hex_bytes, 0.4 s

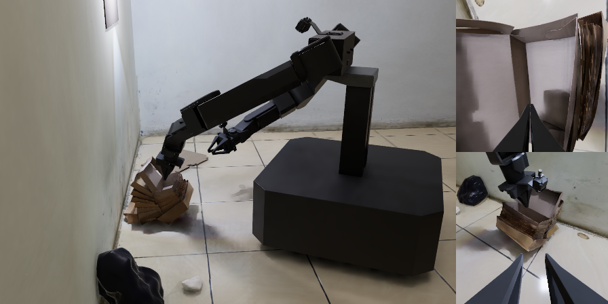R -68 687 1893, -76 33 -56, -60 -3 80, 29. L -248 737 1728, -28 95 13, 95 29 -12, 1. Camera 903, 0 34 94, 100 0 0

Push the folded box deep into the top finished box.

800800800800800800B397F17E286D83D7DB7B0FCB
